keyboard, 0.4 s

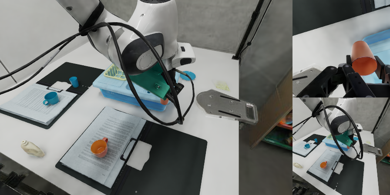R 74 390 431, 16 96 22, -76 -2 65, 41. Camera 559, 0 69 73, 100 0 0

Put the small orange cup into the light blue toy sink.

> a3 r1 w55 q1 x40
